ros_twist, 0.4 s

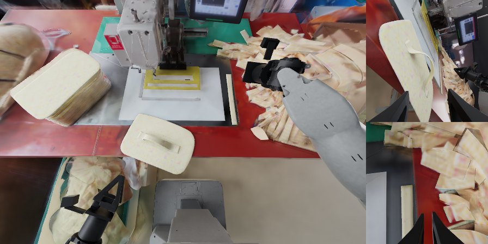R 628 -207 102, 68 -4 -73, -10 -99 -3, 9. L 229 250 73, 94 -32 -14, 3 -33 95, 44. Camera 261 54 516, 35 0 -94, 1 -100 0

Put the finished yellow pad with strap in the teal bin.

right_twist: {linear: {x: 0.072, y: -0.048, z: 0.004}, angular: {x: 0.00, y: 0.02, z: -0.19}}
right_gripper: {position: 0.010}
left_twist: {linear: {x: -0.007, y: -0.119, z: -0.081}, angular: {x: -0.37, y: -0.03, z: 0.00}}
left_gripper: {position: 0.043}
